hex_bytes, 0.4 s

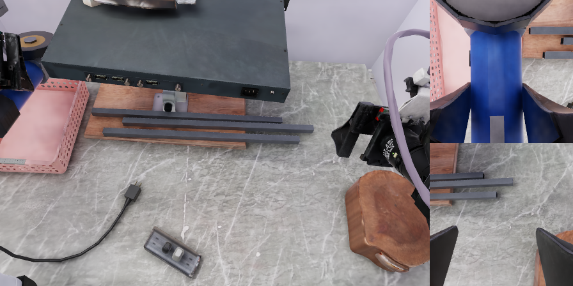R 305 462 304, -5 48 88, 99 13 -2, 88. L -383 473 411, 4 78 62, 100 -4 -2, 56. Camera 700, 5 86 51, 100 -6 0

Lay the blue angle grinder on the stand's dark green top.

8008008008008008000009EF8F56727B8939879D13
